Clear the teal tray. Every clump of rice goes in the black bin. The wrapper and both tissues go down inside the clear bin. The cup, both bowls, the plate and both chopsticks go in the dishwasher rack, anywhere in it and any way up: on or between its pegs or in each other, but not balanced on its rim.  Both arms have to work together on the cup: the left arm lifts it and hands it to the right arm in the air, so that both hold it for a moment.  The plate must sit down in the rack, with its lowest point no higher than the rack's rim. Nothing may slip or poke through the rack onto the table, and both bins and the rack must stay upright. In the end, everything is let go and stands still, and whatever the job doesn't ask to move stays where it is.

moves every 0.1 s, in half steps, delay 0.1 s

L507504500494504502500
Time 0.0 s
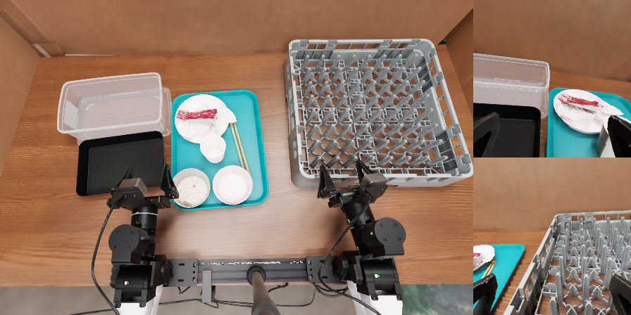C571 R559653296482505598598508517090 L442651295495506600599488506090

L514506499491508504500
L532508499482516509500
L550502497474524512500
L560492497474530515500
L558480497476530515500
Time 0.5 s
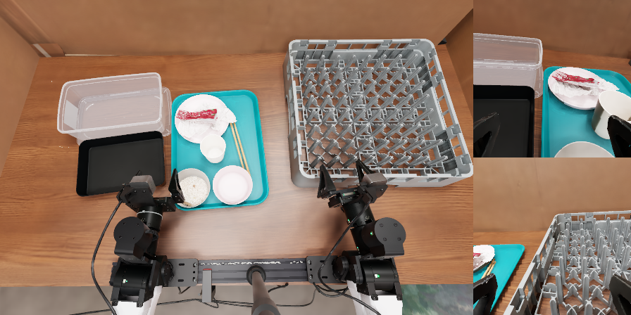C571 R559653296482505598598508517090 L447659294502523597600491500090

L554484499475528516500
L557486500475530516500
L558488504476530515500
L559492509476530515500
L564502515474530515500
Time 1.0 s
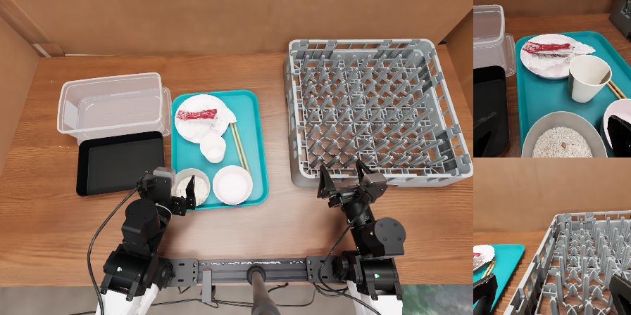C571 R559653296482505598598508517090 L458663293517547586598498482090

L564506522475530514500
L549498519486524508500
L539492526495518504500
L537484532503514500500
L534488535503512500500
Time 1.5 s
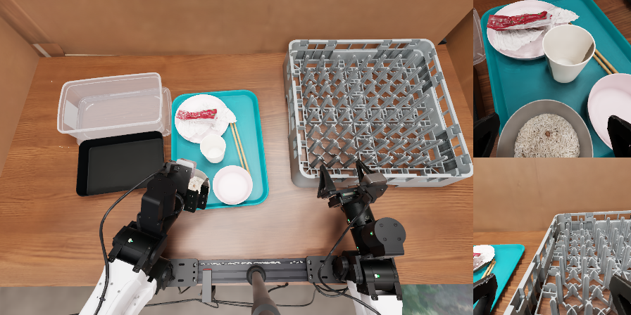C571 R559653296482505598598508517090 L466669295523564573595500469090

L530490530504510499500
L528484527506510498500
L526482525504510499500
L525482524504510499500
L525478526507510500500
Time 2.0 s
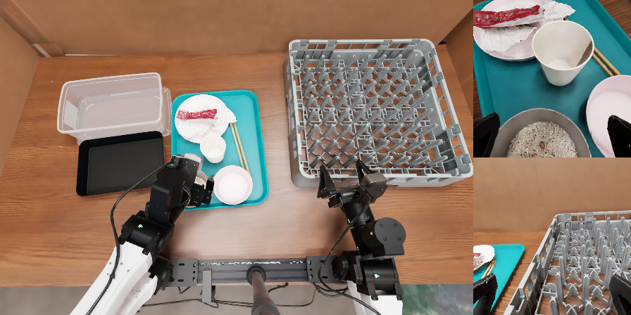C571 R559653296482505598598508517090 L469674298524568570594500467090

L525476526509510498500
L524476525509508498500
L523472520509508498500
L519470518508508497500
L517468520509506498500
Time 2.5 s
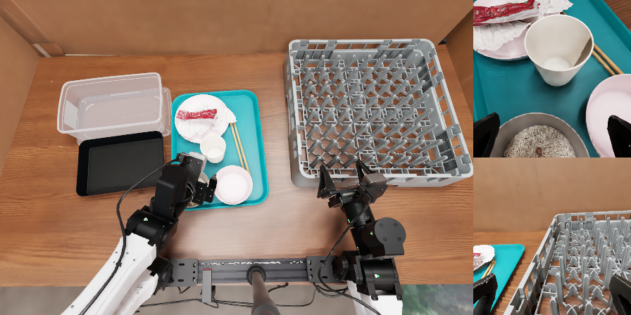C571 R559653296482505598598508517090 L470676299525569568594501465090

L517468520509506498500
L516468518510506497500
L516466518510506497500
L515466516510506497500
L515468516509506498500
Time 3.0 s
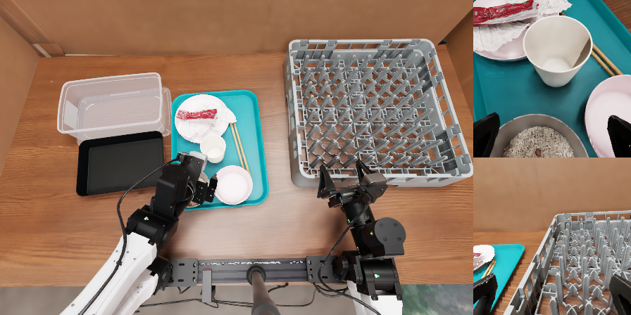C571 R559653296482505598598508517090 L471676299525569568594501465090

L515468516509506498500
L515468516510506497500
L515468516510506497500
L515468516509506498500
L515468516509506498500
L515468516510506497500
L515468516510504497500
L515468516508504497500
L515468516508504497500
L513468518510504497500
L513468518509504498500
L512470516508504497500
L513470518508504497500
L513470518509504498500
L512470516508504497500
L512470516508504497500
L513468518508504497500
L518474531509504498500
L522482543509504498500
L531494564508504497500
L535506576506504498500
L530500567508504497500
L529506563506504498500
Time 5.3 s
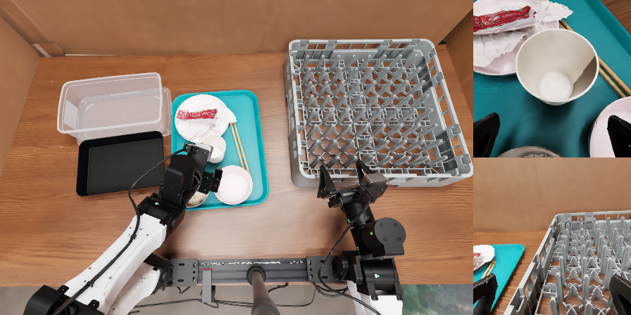C571 R559653296482505598598508517090 L474679308525568569594501465090

L531512564509504498500
L531514564507504500500
L527514552504504499500
L523500545506504498500
L522492539509504498500
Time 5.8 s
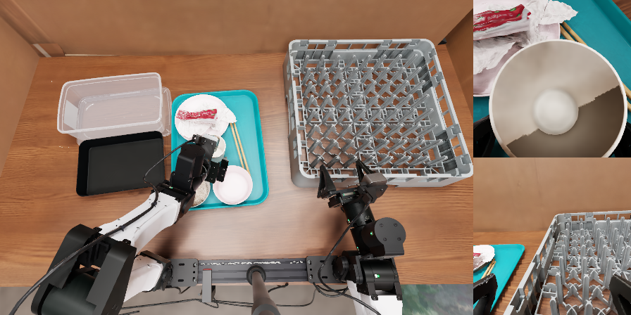C571 R559653296482505598598508517090 L477686316525569568594500465090

L518486531509504498500
L516484525507506500500
L514482522507504500495
L514482519507504500495
L514482519506504498492
